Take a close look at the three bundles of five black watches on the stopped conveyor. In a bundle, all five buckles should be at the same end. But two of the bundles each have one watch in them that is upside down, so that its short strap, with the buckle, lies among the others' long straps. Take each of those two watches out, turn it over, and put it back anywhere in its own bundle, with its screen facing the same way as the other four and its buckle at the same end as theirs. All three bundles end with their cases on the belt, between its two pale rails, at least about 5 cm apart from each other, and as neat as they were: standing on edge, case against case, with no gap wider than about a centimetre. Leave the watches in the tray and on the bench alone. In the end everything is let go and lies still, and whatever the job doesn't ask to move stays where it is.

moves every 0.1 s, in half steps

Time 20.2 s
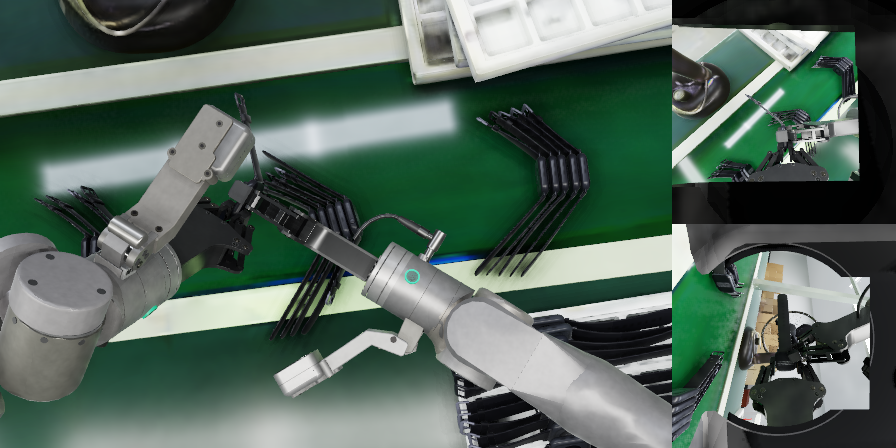C577 R463666294414497551494401484037e582639217 L463667290529583548584503446010e388604204

L498500501500500500492
L498500501500500500492
L498500501500500500492
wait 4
R500500500500502500519
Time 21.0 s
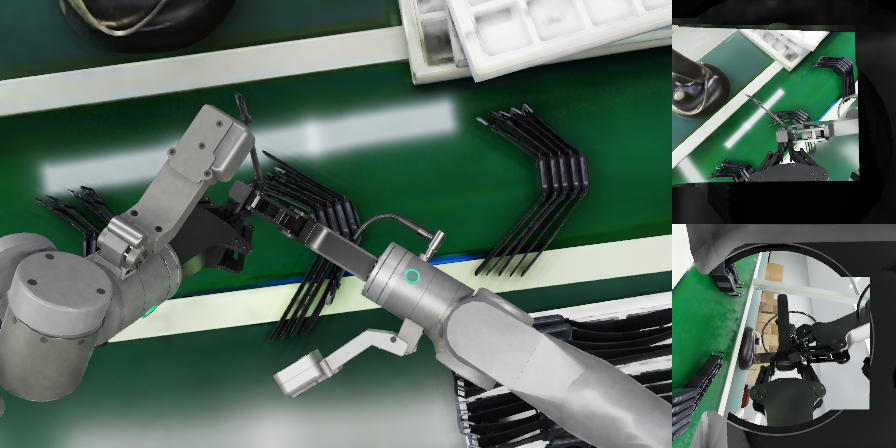C577 R463666294414497551494401484037e582639217 L463667290529583548584503445010e388604204

R500500500500502500519
R499500498501500502514
hold
hold
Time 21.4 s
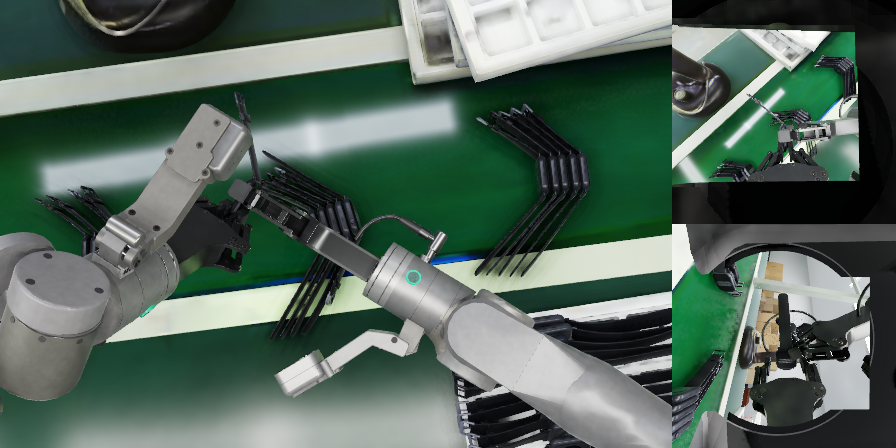C577 R464666294415497552494401484056e582639216 L463667290528583548584503446009e387604204

R498498499
hold
R525500486498500501500 L481502506498494501492
R552504472494502502500 L459504510498490501492
R564510468494504500500 L448504514498488501492
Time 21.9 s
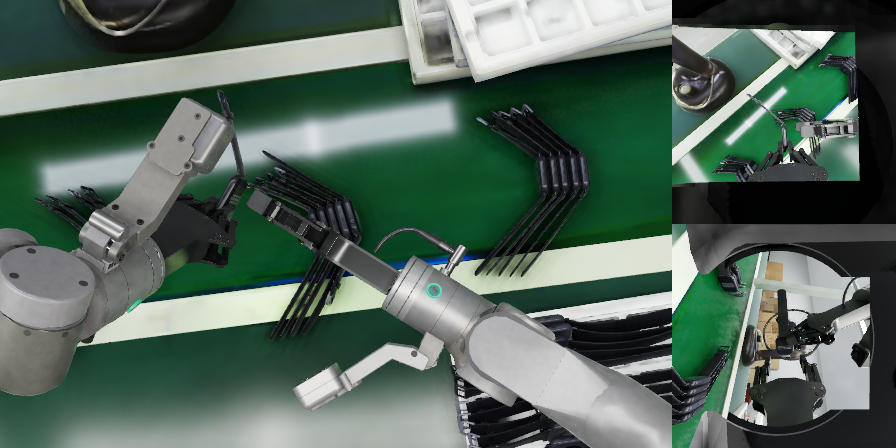C577 R470667291415497553494401486056e587638213 L458667292526583549586503449009e387604203

R541512484482506503500 L448508501494478502492
R523516501469510507500 L450514486492468500492
R507516510467512508500 L451516481492466500492
R500518515467512508500 L451516481492466500492
